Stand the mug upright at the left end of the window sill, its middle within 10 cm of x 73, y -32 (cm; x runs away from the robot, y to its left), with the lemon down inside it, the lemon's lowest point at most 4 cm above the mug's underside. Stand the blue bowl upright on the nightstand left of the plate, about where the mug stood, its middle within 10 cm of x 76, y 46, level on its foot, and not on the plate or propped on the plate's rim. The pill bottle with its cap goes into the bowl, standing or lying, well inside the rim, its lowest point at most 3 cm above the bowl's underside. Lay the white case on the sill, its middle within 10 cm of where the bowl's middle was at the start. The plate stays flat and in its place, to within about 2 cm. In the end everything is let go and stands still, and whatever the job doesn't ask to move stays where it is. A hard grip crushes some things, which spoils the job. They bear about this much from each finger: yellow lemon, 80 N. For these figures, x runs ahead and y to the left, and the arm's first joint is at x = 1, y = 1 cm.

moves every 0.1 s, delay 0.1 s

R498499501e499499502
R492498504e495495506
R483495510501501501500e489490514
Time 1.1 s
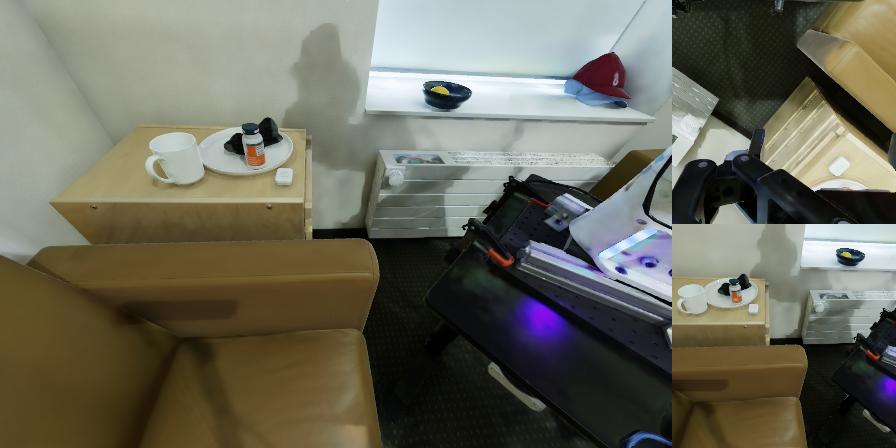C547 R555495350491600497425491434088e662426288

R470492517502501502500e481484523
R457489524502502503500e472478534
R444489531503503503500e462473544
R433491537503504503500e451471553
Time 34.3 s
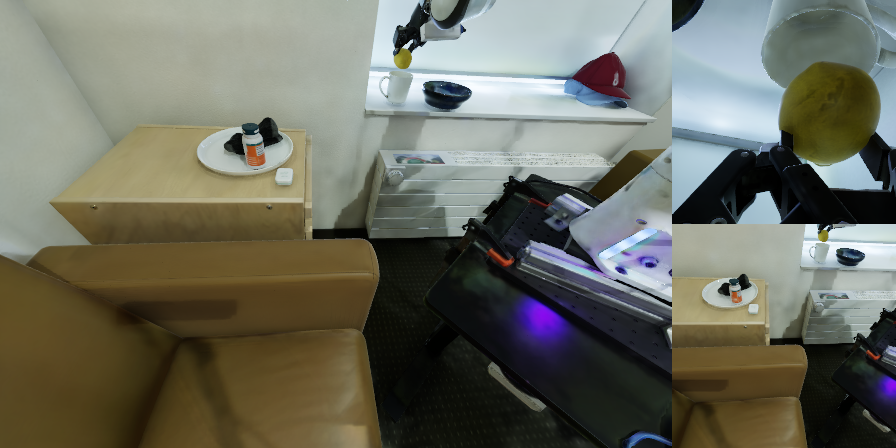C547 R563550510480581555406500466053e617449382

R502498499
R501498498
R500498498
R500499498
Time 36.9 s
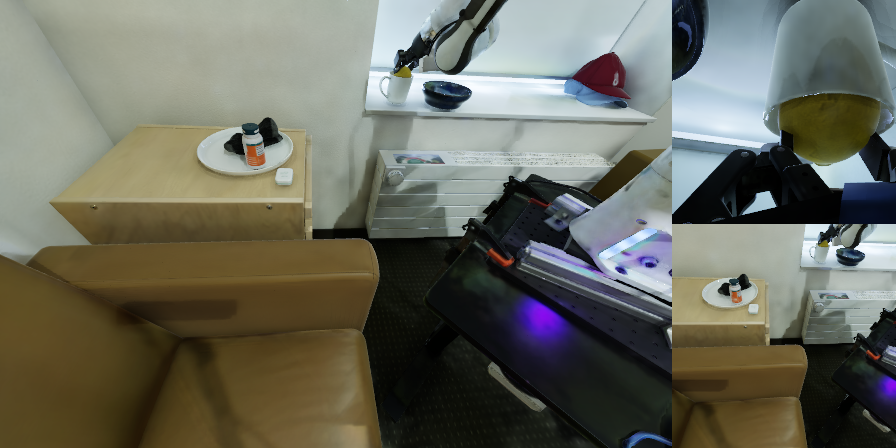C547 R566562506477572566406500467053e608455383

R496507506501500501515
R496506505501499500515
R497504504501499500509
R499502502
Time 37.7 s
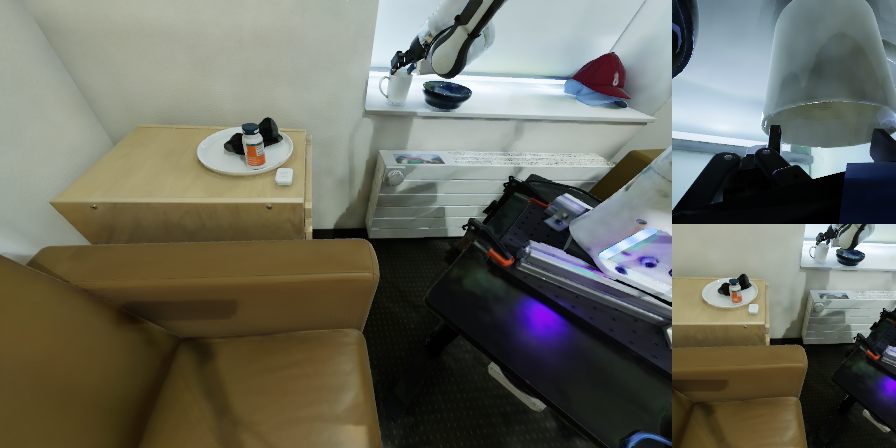C547 R565564508476571567406500467068e607457385

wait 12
R501493497498502501500
R502486495496505502500
R507474491493511505500
R513463487489516507500
R526465482487519509500
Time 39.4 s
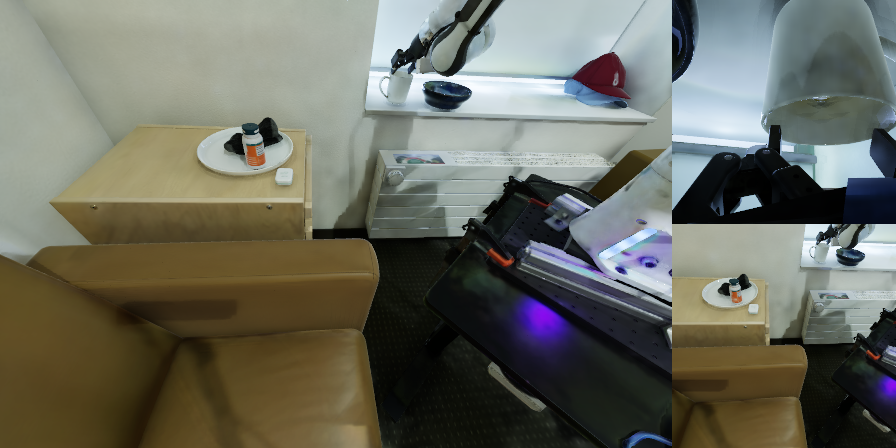C547 R565562508478572565404495473068e609454383

R539472478486521509500
R537482480489516507500
R541492479489516507493
R542498478488516507493
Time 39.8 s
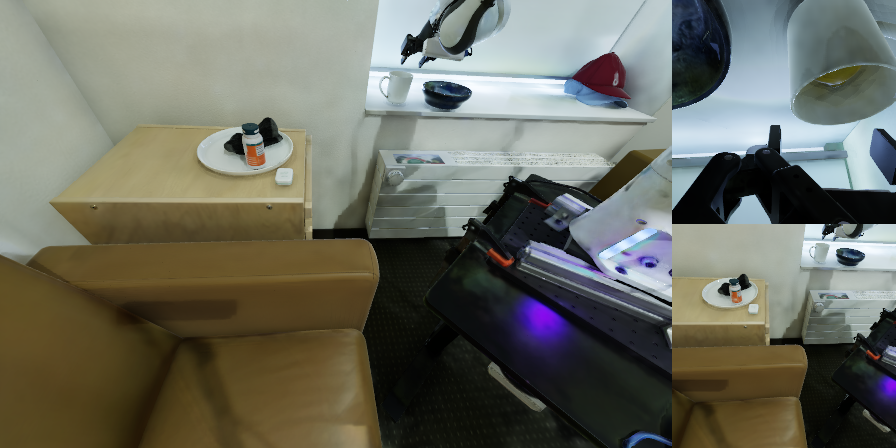C547 R574556504482577561402486489066e615447380

R537499480489515507500
R540498481489516507500
R543497480489517508500
R538496482490515507500
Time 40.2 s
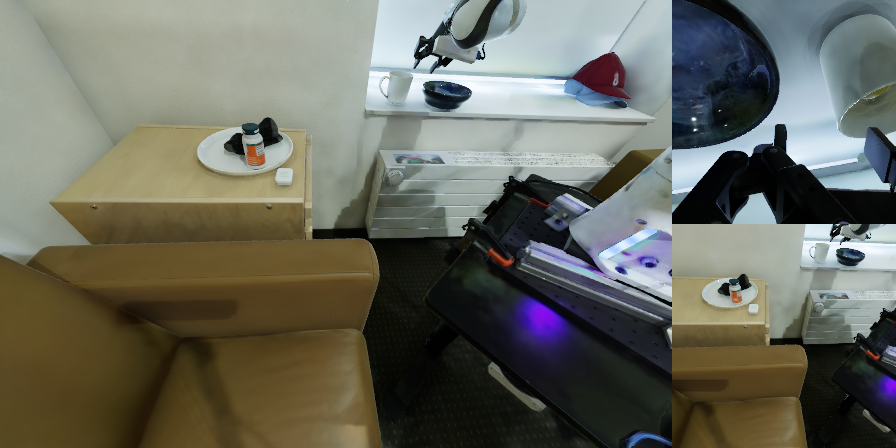C547 R586559500484582555402479504061e621444379

R541496481490516507494
R543497480489517507494
R538497482490516506500
R540497481490516507500
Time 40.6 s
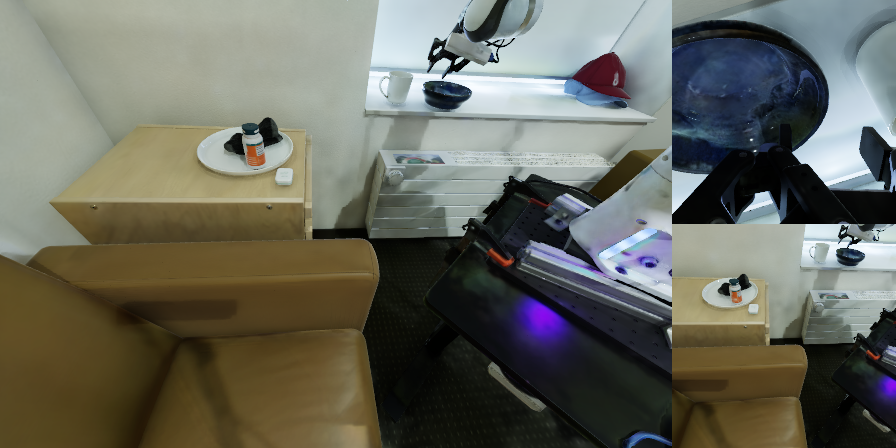C547 R597561496486586550406473519055e629441377

R542497481489517508500
R538496482490515507500
R541496482490516507494
R542497481489517507494
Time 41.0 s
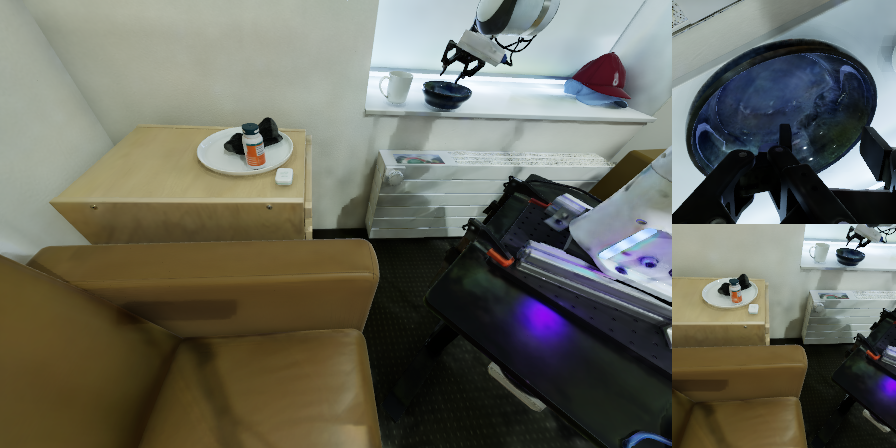C547 R609563492486589544411469534053e635440375

R537496482490515506500
R535496484491514506500
R531495485492513505500
R527495486493512505500
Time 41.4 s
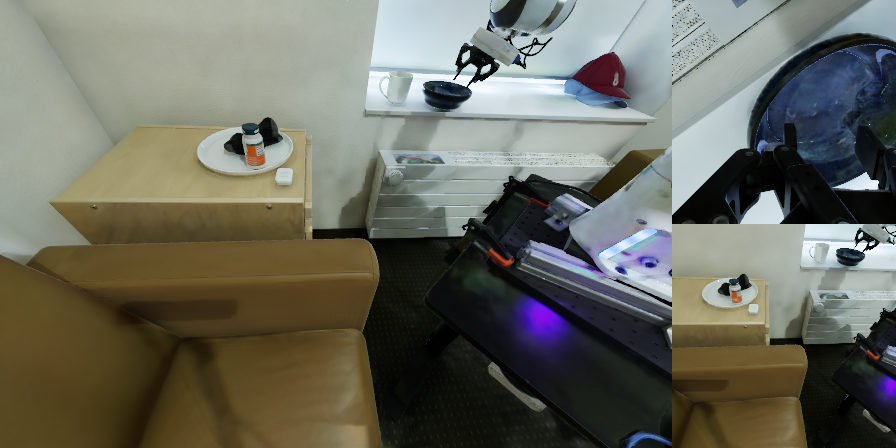C547 R619565488485591538419467548048e641439374

R524494488493510504500
R520493489494509503500
R514492491495507502500
R512491493496507502500
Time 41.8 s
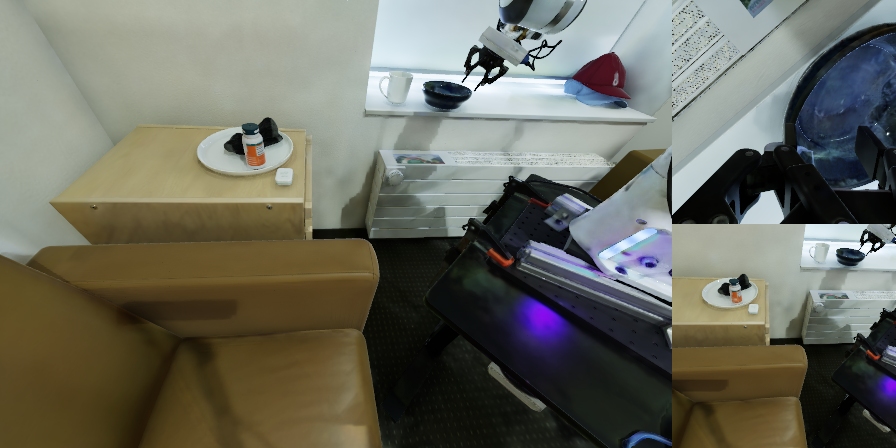C547 R625566486485593535423467555049e643438373

R511492493496506502500
R512492493496507502500
R514492493496507502500
R514492493496507502500
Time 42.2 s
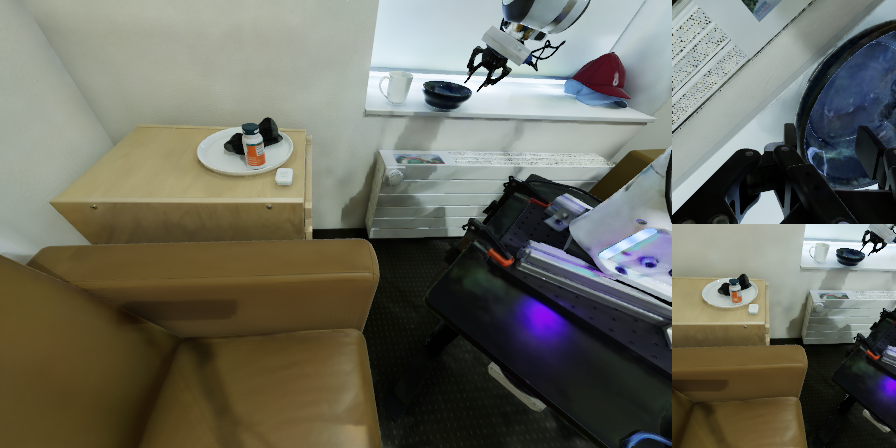C547 R627566485484593533426467558049e644438372

R512491494497506501500
R509490495498505501500
R506490496498504500500
R504490496498504500500
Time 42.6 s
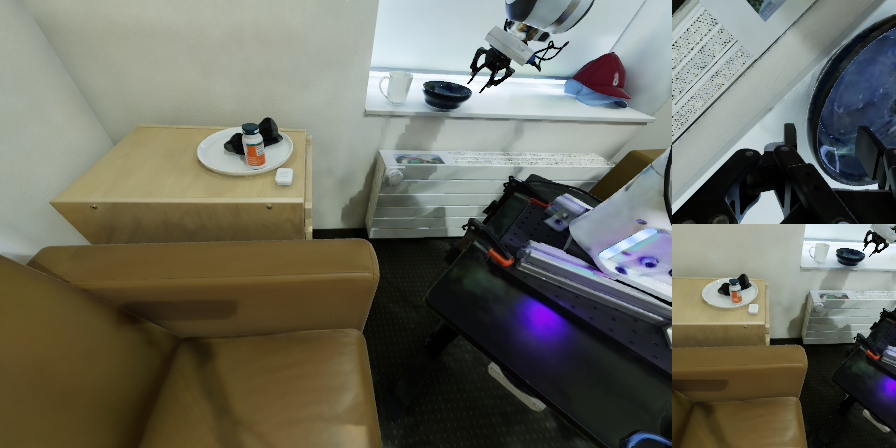C547 R629566484484593533427467560049e645438372

R504490496498504500500
R504490496498504500500
R504491497499503500500
R504494497
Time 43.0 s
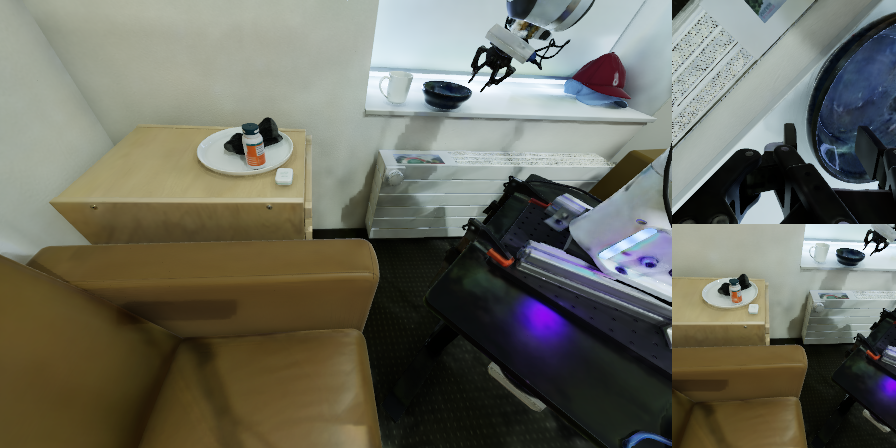C547 R629564484484593532428467562049e645437371

R503498497
R503501498
R502502499
R501502501
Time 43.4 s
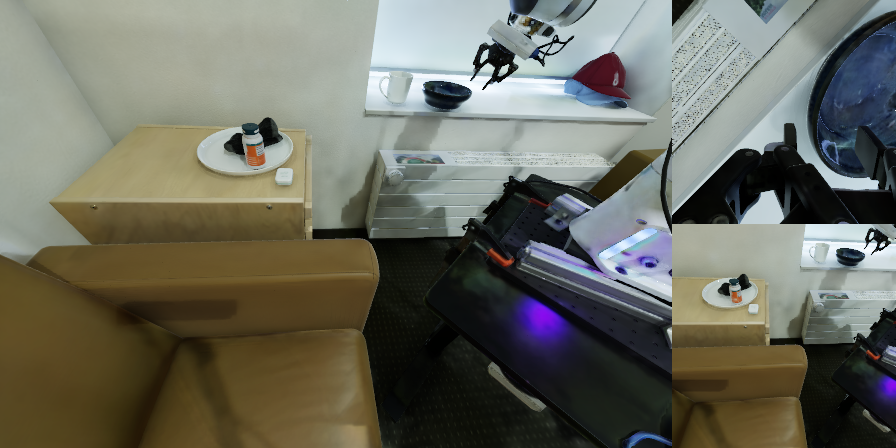C547 R629564483485594532429467563049e645436370

R501501502
R500501502
R500501502
R500501502
R500501502
R500501502
R499501502
R498507504
R497514506
R495522509
R494526512
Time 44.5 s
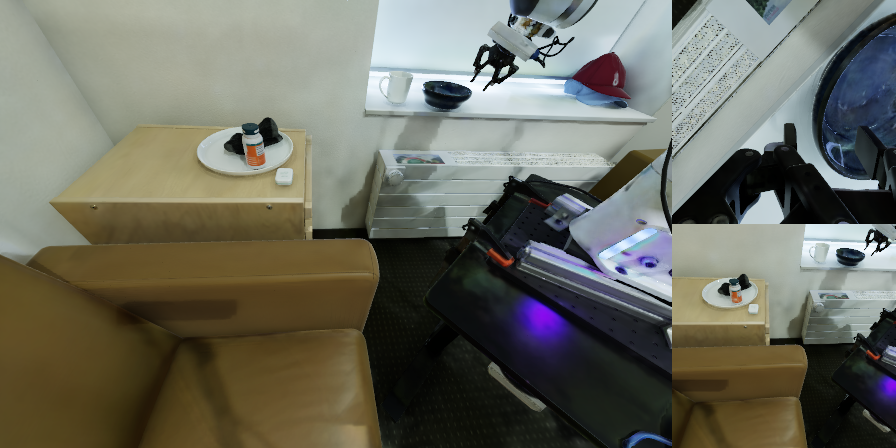C547 R630565482485594531429468563049e645437371

R494526515
R495523516
R496519515
R497516514
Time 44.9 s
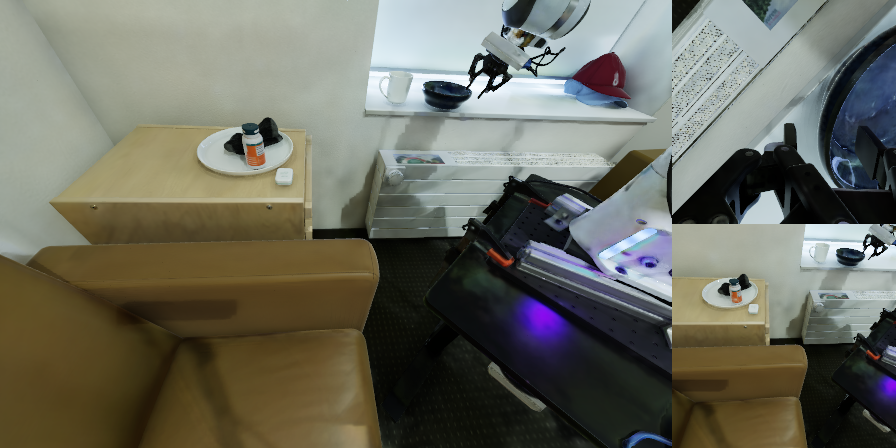C547 R628572484484594530429468563049e645440374

R497514513
R498513513
R498513513
R498513512
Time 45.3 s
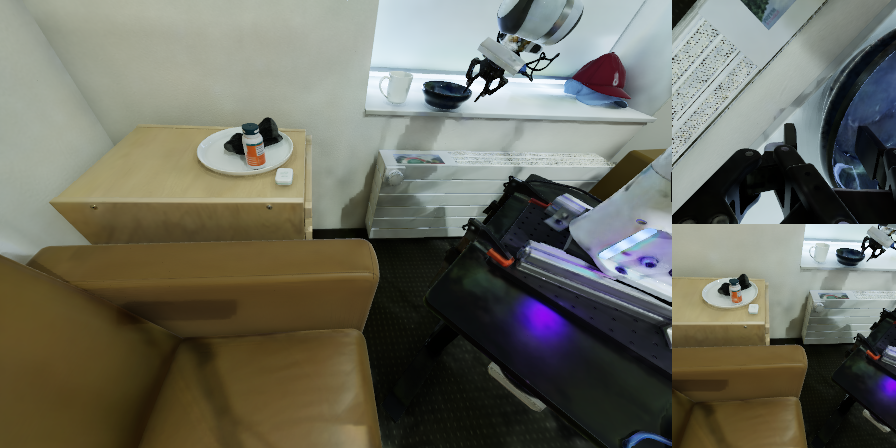C547 R628574485484594530430468563049e645443377

R498510511
R498508510
R499506509
R499504509
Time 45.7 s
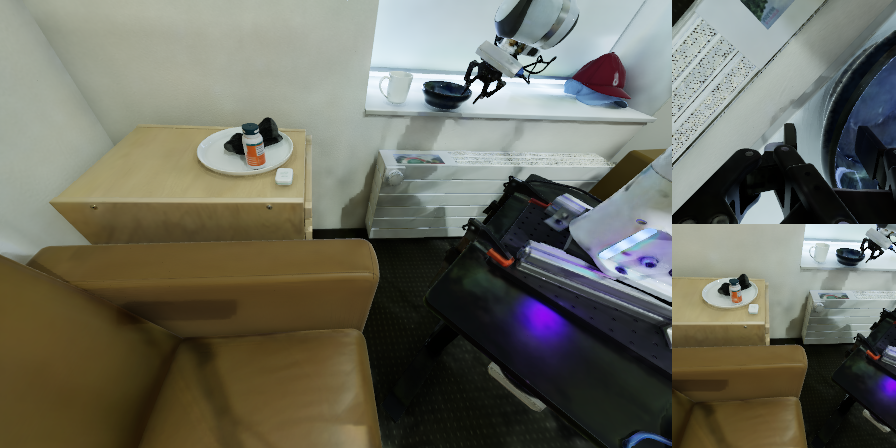C547 R628576486484594530430468563049e645444378

R499504508
R499504508
R499505506
R499504505
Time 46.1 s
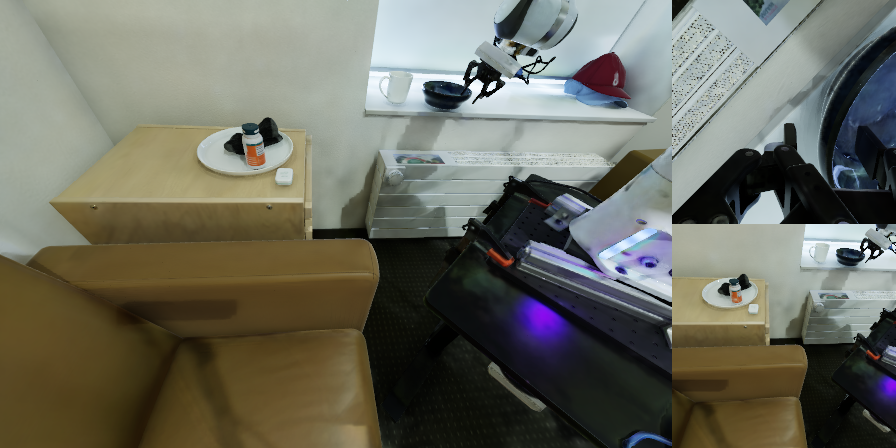C547 R627576487485594531429468562049e645445378

R499502503
hold
hold
R501498499
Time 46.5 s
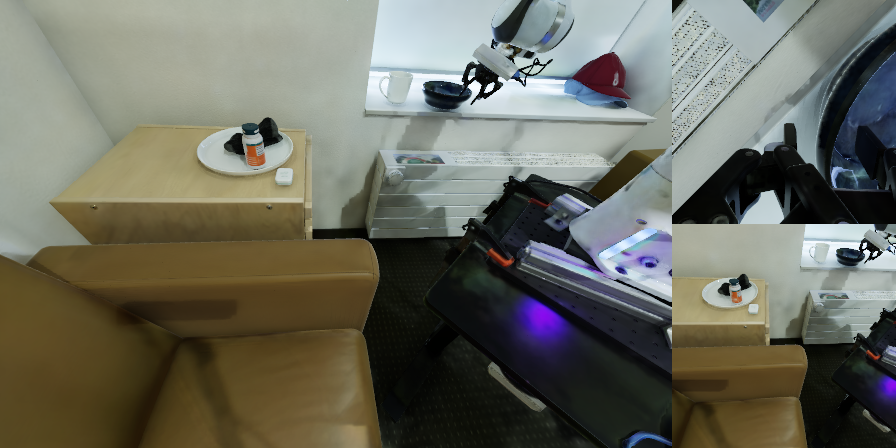C547 R627577488485594532429467562049e645446379

R501499498
R501499498
R500499498
R500499498
R500499498
R500499498
R500499498
R500499498499500500460
R500499498499500500460
R500499498499500500460
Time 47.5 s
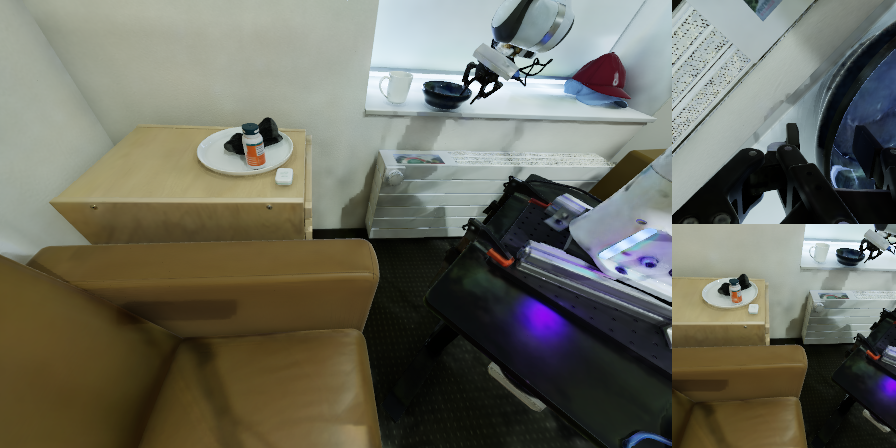C547 R627577488485594532429467562036e645446379

R500499498499500500464
R500499498499500500473
R500499498499500500483
R500499499499500500489
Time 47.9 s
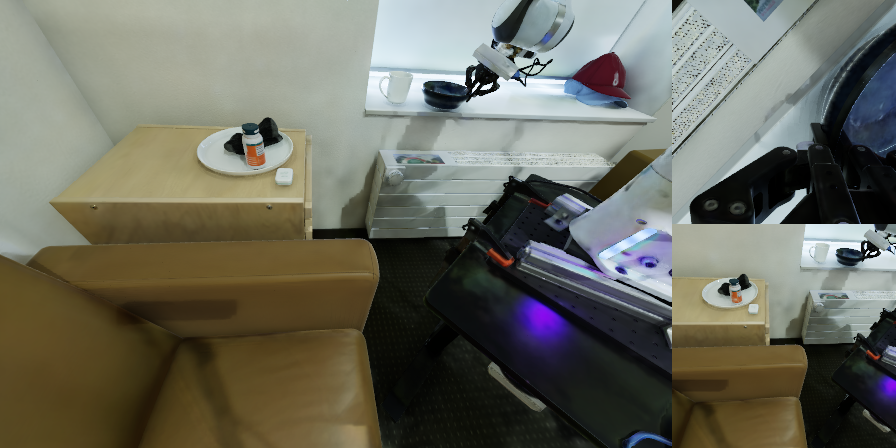C547 R627577488485594532429467562011e645446379

R500498499499500500489
R500498499499500500489
hold
hold
hold
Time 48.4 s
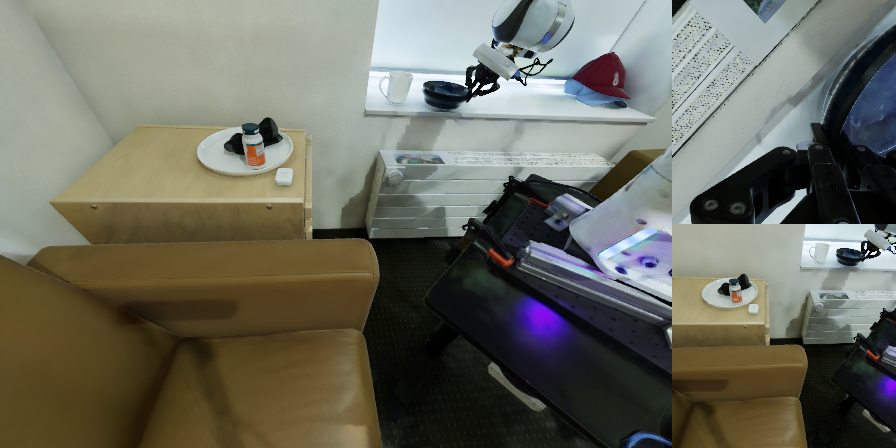C547 R627577487485594531429468563011e645446379

hold
R500490499501499500490
R500481498501497500490
R495467485501494500490
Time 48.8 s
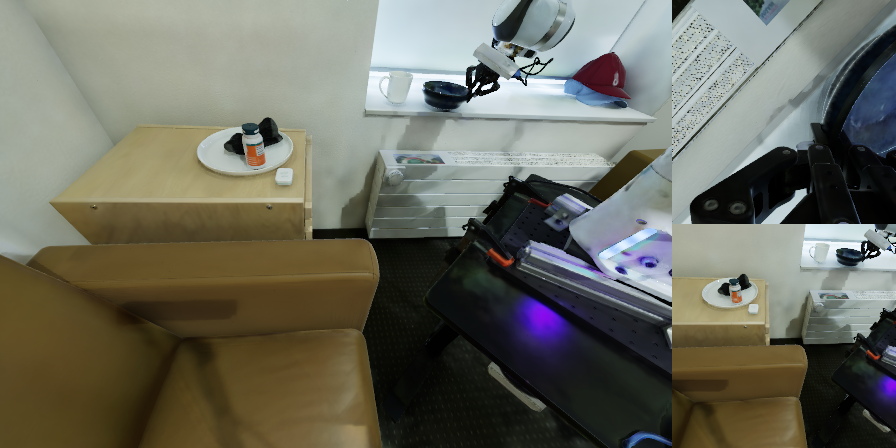C547 R627577487485594530429469563011e645444378

R489454473502491500490
R483455462502490500490
R480462454502490500490
R479471451502490500490
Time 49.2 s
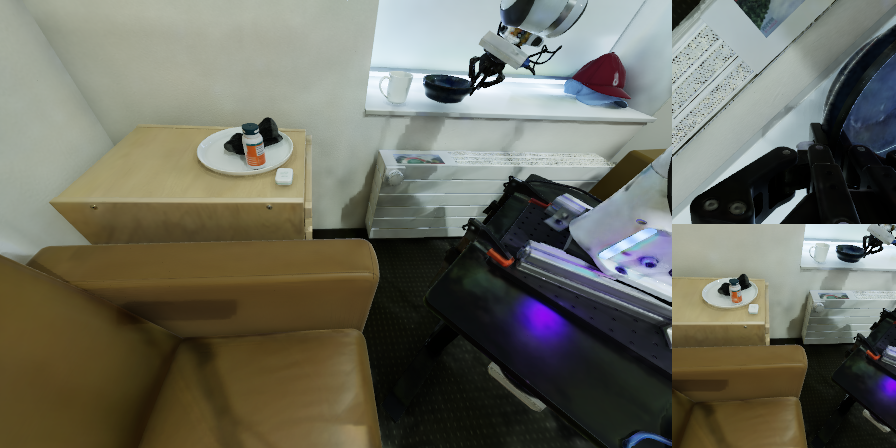C547 R623567480483594528424469558011e645438372

R484480461502493501490
R482481465503493501490
R479480469504493501490
R475478469505493501490
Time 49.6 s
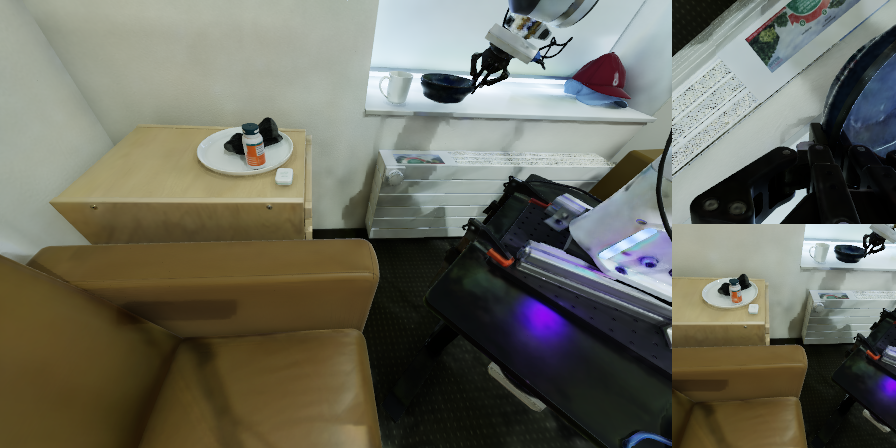C547 R617564467481595524420470553011e643431364

R479479477505494501490
R476478481506494500490
R472477484506494500490
R466476484506493500490
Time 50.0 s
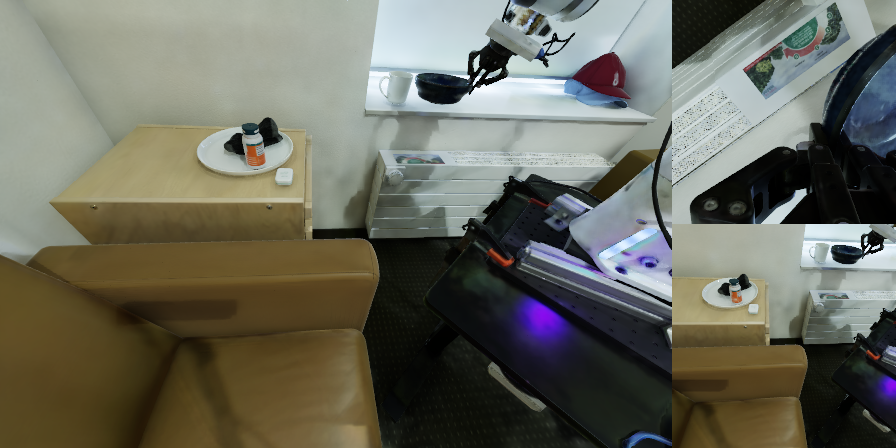C547 R609562458479595522417470548011e640426358

R472478490506494501490
R470478492506494500490
R468477495506494500490
R462477495506493501490
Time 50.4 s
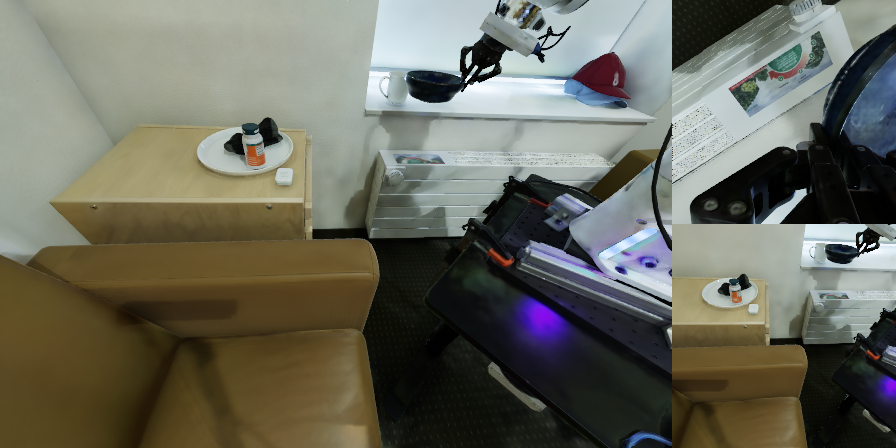C547 R599558452477595522414470542011e637424354

R467479498505494501490
R463478499505494501490
R461478500505494501490
R455477501504494501490
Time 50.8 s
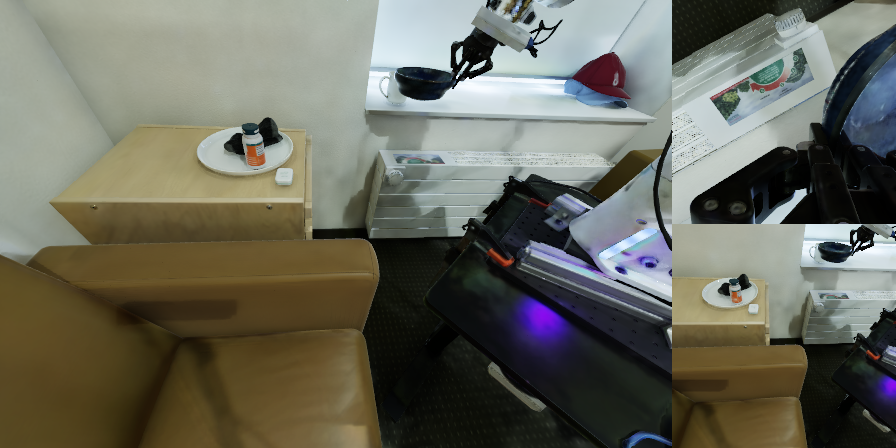C547 R589555450476595521412469536011e634422352

R462479502504495501490
R462478504504496501490
R465478506504496502490
R467479508503497502490
